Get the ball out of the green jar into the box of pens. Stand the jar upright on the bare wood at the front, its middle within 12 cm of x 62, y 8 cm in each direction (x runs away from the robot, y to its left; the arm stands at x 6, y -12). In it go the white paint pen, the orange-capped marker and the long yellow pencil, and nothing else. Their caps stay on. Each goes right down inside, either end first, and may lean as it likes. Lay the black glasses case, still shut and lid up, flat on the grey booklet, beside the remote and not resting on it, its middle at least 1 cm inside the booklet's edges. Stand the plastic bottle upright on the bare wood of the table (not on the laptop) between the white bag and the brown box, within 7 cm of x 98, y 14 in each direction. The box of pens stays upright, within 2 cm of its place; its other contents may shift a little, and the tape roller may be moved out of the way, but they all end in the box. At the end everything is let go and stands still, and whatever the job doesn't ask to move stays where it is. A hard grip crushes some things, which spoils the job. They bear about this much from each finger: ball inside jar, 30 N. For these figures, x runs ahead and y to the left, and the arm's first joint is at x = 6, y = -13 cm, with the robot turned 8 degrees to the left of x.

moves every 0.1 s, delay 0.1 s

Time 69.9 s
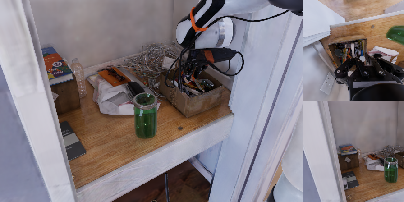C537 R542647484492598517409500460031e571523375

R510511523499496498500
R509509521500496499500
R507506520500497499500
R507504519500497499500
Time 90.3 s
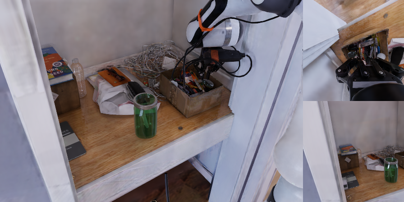C537 R558655495498599514401500484022e572529387

R499500504
R499498503
R499498502
hold
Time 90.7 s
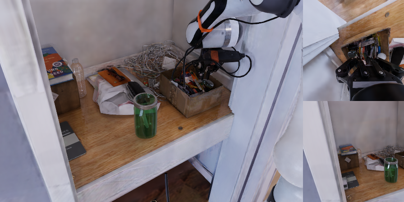C537 R557655496498599515401500483022e571530388

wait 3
R501509493502500500500
R501518487504500501500
R502527484506500501500
R503532480506500501500
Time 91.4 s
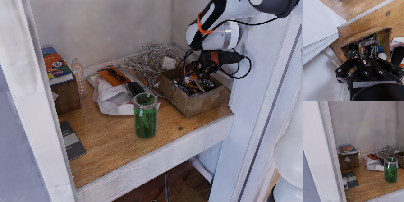C537 R557657496497598517401500483022e571530388

R503531483504499501500
R503528486
R502521491
R502516495
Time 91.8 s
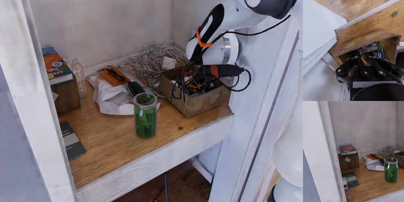C537 R558667492497598520401500483022e571532390

R501509496
R501504496
R500500496
R500499497
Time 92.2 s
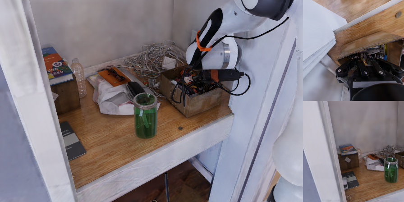C537 R558670492497598520401500483022e570533392

R500499497
R500499496
R501499496
R501499496
R501498496500500500478
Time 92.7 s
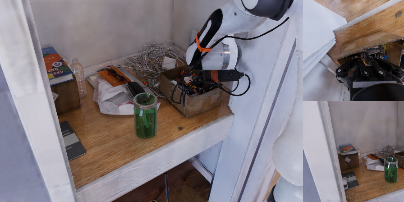C537 R558670492496598521402500483022e570533392

R500497497500500500478
R500497498500500500481
R499496498500500500490
R499497499500500500494
